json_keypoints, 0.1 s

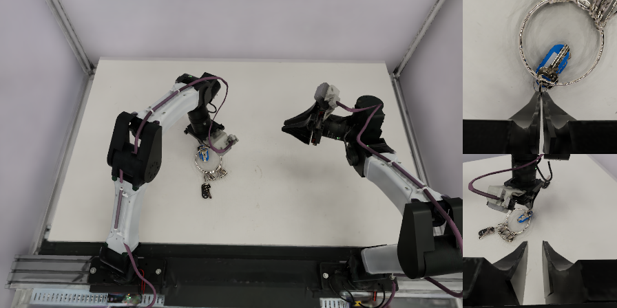R 332 -110 235, 33 94 -10, 94 -33 -1, 12. L 389 125 52, -15 -19 -97, -73 68 -2, 2. Camera -171 21 956, 50 1 -87, 2 -100 0
{"right": {"points": [292.9, -222.8, 246.7, 317.0, -104.6, 235.5, 347.3, -115.2, 235.2]}, "left": {"points": [407.5, 147.5, 168.5, 381.4, 132.4, 51.8, 397.3, 117.6, 52.2]}}

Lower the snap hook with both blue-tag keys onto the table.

{"right": {"points": [293.0, -222.8, 246.6, 317.6, -104.9, 235.3, 346.8, -115.0, 235.0]}, "left": {"points": [424.8, 157.3, 159.1, 394.3, 142.6, 43.6, 408.9, 128.9, 43.2]}}
